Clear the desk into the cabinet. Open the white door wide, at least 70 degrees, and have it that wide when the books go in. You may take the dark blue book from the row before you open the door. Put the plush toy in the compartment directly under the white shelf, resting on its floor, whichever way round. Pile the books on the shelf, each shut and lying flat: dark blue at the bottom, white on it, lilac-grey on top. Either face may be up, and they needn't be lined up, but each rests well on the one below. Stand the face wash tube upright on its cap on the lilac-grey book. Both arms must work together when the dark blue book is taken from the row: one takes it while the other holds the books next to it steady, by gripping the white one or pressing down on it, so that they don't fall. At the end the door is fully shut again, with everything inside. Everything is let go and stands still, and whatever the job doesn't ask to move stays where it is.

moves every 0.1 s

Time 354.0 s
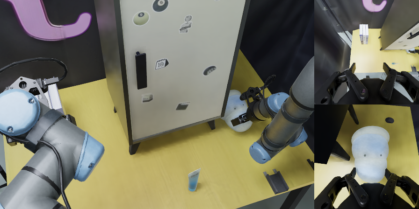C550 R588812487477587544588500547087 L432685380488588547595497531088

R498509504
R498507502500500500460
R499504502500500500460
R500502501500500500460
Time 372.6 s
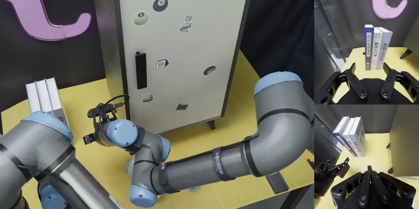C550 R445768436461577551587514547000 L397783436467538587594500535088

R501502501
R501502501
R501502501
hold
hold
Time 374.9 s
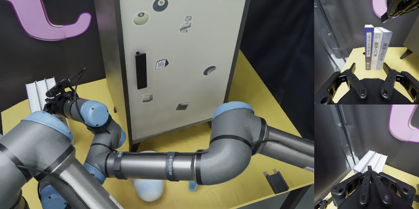C550 R400753464432547556564500577000 L397783436467538587594500535088

hold
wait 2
R499500501 L498501506503500501466
R498501501 L495502511505501502466
R498502501 L495502511505501502466
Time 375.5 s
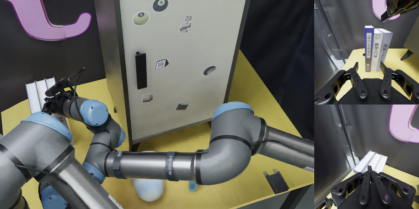C550 R400753464432547556564500577000 L396784439467534588594500535065

R498505501 L496502511505501502482
R498505502 L495502512506500502500
R498504502 L496502511505500502500
R498505502 L496502511505500502500
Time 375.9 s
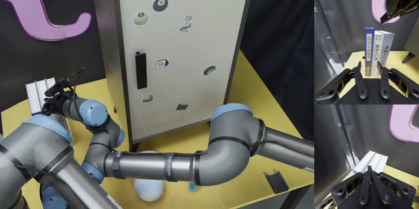C550 R399753464432547556564500577000 L395785443467528590594500535054

R498505501 L495502512505501502500
R498505501 L495502511504501502500
R499504501 L496501511503501501500
R498504501 L496500512
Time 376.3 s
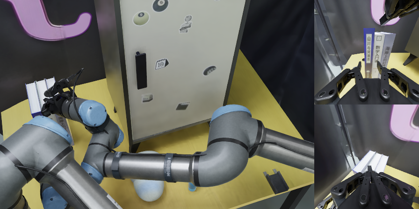C550 R398754465432547556564500577000 L394785447467523592594500534054

R499505501 L495500511502500501500
R499505501 L496500510
R499505501 L496501509
R499505501 L496500511
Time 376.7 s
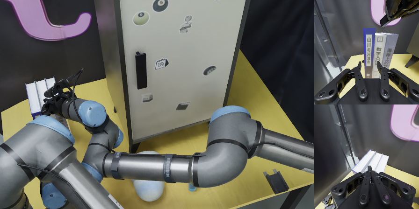C550 R398755465432547556564500577000 L392785451467521592594500534054

R499504501 L497500507
R500504501 L497500507
R500504500 L497500507
R500504500 L496500508
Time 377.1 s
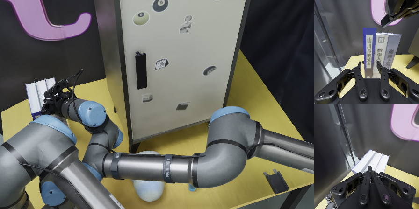C550 R398756465432547556564500577000 L391785453467521592594500534054

R500504500 L497500507
R499505500 L497500506
R500504500 L498500505
R500505500 L498500505
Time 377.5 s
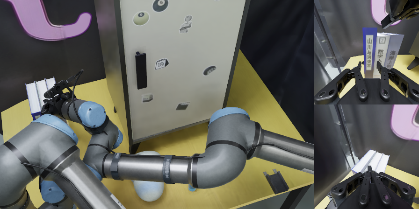C550 R398757465432547556564500577000 L390785455467521592594500534054

R500506500 L498500504
R500503500 L498500504501500500460
R500505500 L498500502501500500460
R500505500 L499500502501500500460
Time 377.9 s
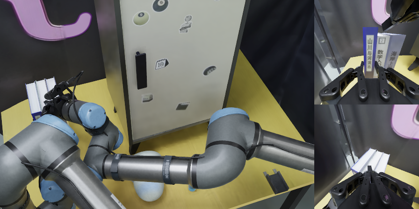C550 R398759465432548556564500577000 L390785456467521592594500534038

R500502500 L500500501500500500461
L500500501500500500464
L500500501500500500464
L500500501500500500464
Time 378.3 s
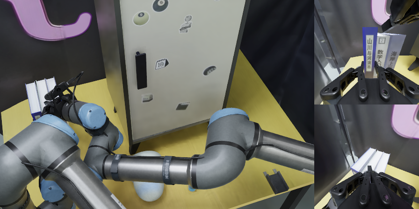C550 R398759465432548556564500577000 L390785457467521592594500534037

R500501500
hold
R500503500
R500504500
R500505500
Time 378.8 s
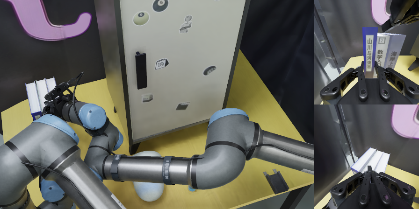C550 R398759465432547556564500577000 L390785457467521592594500534037

R500504500
R500504500
R500503500
R500504500
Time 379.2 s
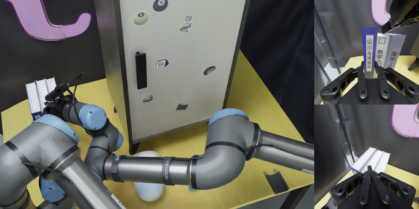C550 R398760465432547556564500577000 L390785457467521592594500534037

R500504500
R500505500
R500504500
R500503500
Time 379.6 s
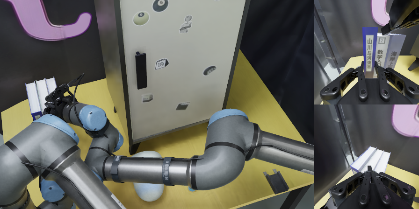C550 R398761465432547556564500577000 L390785457467521592594500534037

hold
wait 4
R500501500
R500502500
R500503500
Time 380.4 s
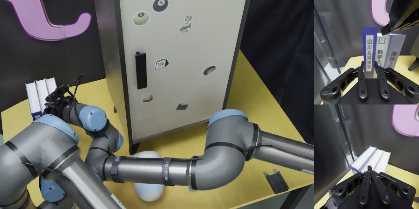C550 R398762465432547556564500577000 L390785457467521592594500534037

R500503500
R500503500
R500503500
R500502500
R501502500
R501502500
R501502500
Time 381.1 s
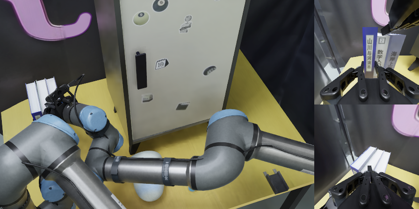C550 R398762465432547556564500577000 L390785457467521592594500534037

R500502500
R500502500
R500502500
R500502500
R500502500
R500502500
R501503500 L500499500
R501503500 L500498500
R500503500 L500497498
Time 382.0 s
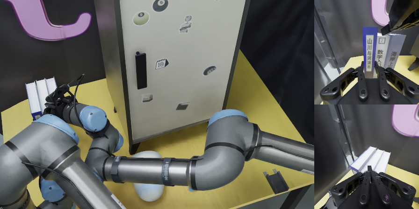C550 R398762466432547556564500577000 L390785457467521592594500534037

R500503500 L501496496
R500503500 L503496491
R501503499 L504496487
R501503499 L503496489
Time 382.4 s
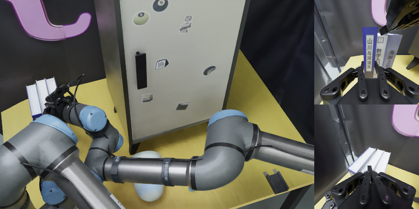C550 R398762466432547556564500577000 L391785454467521592594499534037

R501503499 L503496489
R500503500 L503497488
R500503500 L503497489
R500503499 L503497489
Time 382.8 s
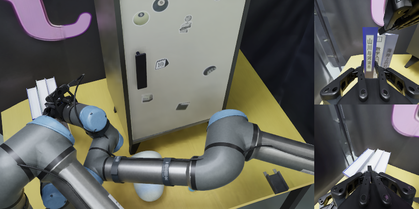C550 R398762466432547556564500577000 L393785450467521592594499534037

R500503499 L504497488
R500503499 L503497489
R500503499 L502497492
R500503499 L501497494
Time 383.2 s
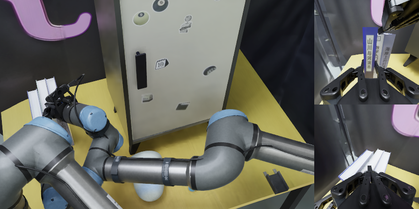C550 R398762466432547556564500577000 L394785447467521592594499534037

R500503499 L501498494
R500503499 L500500496
R500503499 L499500498500500501524
R500503499 L499500498500500500524
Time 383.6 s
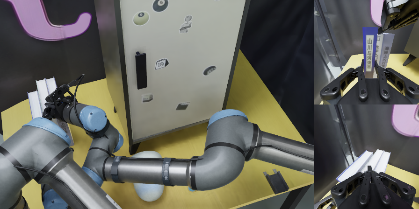C550 R398762466432547556564500577000 L394785445467521592594500534038

R500503499 L499499499500500500524
R500503499 L499499499500500500519
R500503499 L499498499500500501506
R500503499
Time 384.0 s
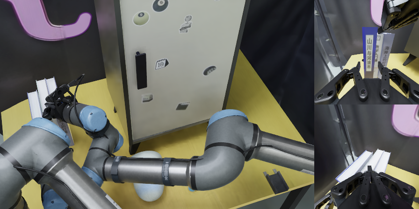C550 R398762466432547556564500577000 L394785445467521592594500534060

R500503499 L497499505
R500503499 L495499511
R500503499 L494500516
R500503499 L497500511
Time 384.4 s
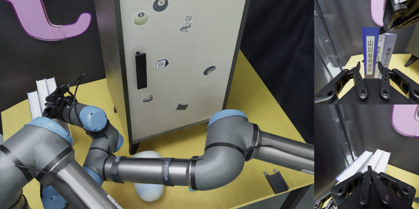C550 R398762466432547556564500577000 L393785448467521592594500534060

R500503499 L496500511
R500503499 L496501512
R500503499 L494501516
R500503499 L497502511
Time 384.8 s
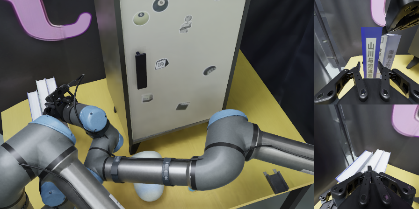C550 R398762466432547556564500577000 L391785453467520592594500534060

R500503499 L498502508
R500503499 L499502505
R500503499 L499502505500500499460
R500503499 L499502503500500499460
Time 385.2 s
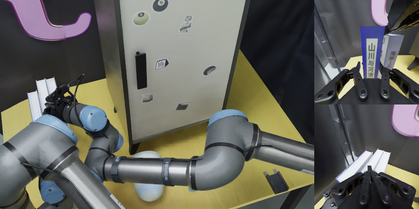C550 R398762466432547556564500577000 L390785455467521592594500534052

R500503499 L500502502500500500460
R500503499 L500501501500500500460
R500503499 L501502500500500500462
R500503499 L501502500499500500462
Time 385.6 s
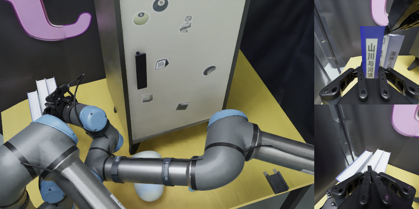C550 R398762466432547556564500577000 L390785456467520592594500534038

R500503499 L501502500499500500462
R500503499
R500503499 L500497496
R500503499 L499492492
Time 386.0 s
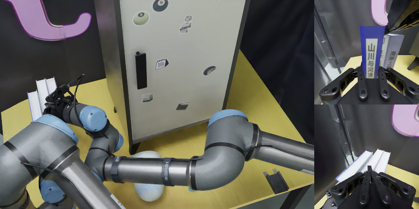C550 R398762466432547556564500577000 L390785455467521592594500534039

R500503499 L499487489
R500503499 L498484490
R500503499 L499485491
R500503499 L499487489
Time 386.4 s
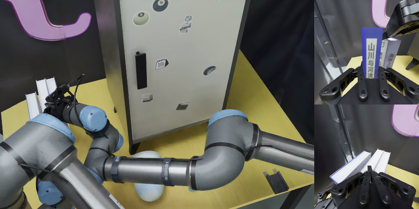C550 R398762466432547556564500577000 L390781451467522592594500534038

R500503499 L499488487
R500503499 L500488486
R500503499 L500488486
R500503499 L500489487
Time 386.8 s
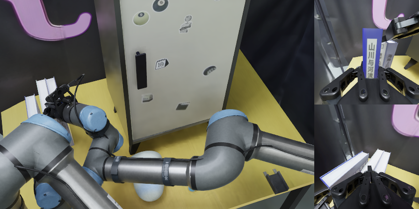C550 R398762466432547556564500577000 L390778446467522592594500534038

R500503499 L500489486
R500503499 L502490486
R500503499 L503490485
R500503499 L503491485
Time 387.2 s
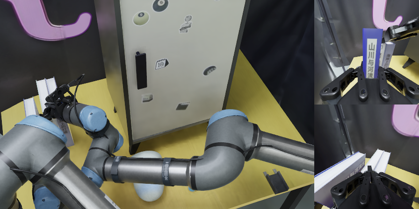C550 R398762466432547556564500577000 L391775441467522592594500534038

R500503499 L502491486
R500503499 L503492486
R500503499 L503493485
R500503499 L504493484
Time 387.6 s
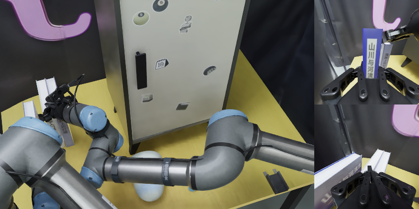C550 R398762466432547556564500577000 L392774436467522592594500534037

R500503499 L504493484
R500503499 L504493486
R500503499 L504494486
R500503499 L504494485
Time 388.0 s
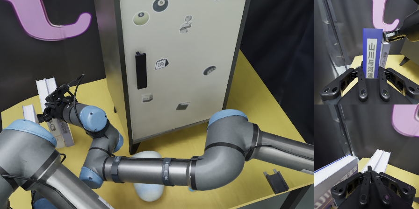C550 R398762466432547556564500577000 L393772431467522592594500534037

R500503499 L505493484
R500503499 L505493485
R500503499 L504494486
R500503499 L502496491
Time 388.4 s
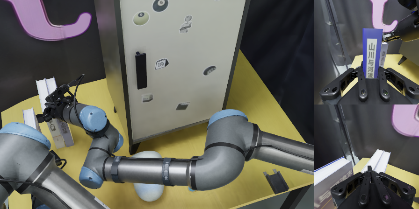C550 R398762466432547556564500577000 L395771425467522592594500534037

R501497499 L502492493
R502491499 L504489493
R502485498 L505486491
R501485498 L504490493
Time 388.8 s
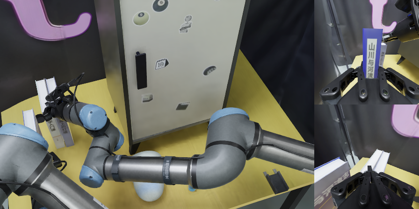C550 R398760465432548556564500577000 L396768423467522592594500534037

R502483497500500501540 L503489494
R504484497500500501540 L504489493
R505479496500500501540 L504486491
R505479496500500501540 L505487491
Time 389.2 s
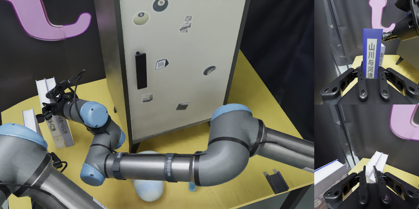C550 R400756464432548556564500577032 L398765420467522592594500534037

R503482496500500501533 L503489493
R501488498501500501521 L502493496
R500492499501500501508 L500496499
R500494500 L500497499
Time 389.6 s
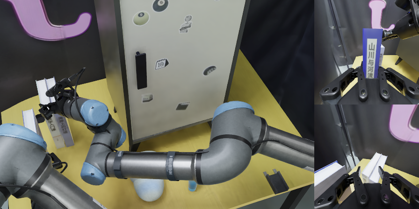C550 R400753464432548556564499577059 L398763419467522592594500534037

R500496499 L500498500
R499495499 L500498500
R499495500
R499495500
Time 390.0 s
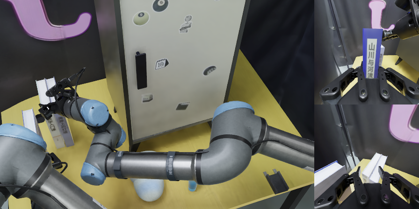C550 R400753464432547556564500577060 L398763418467521592594500534037

R500497500
hold
hold
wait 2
R501497498499501500500
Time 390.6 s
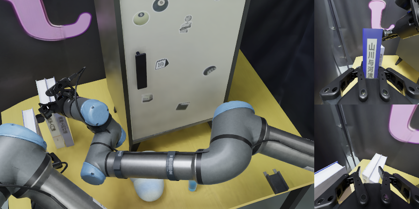C550 R400752464432547556564500577060 L398763418467521592594500534037

R504487494498502499500
R510473487496505498500
R518458481495507497500
R528447474494509496500
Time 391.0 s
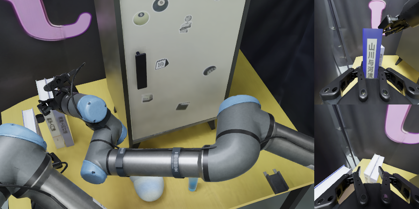C550 R404741459437551558569502573060 L398763418467521592594500534037

R540438470494511496500
R552432467494513496500
R565429466495514496500
R577429466496514496500
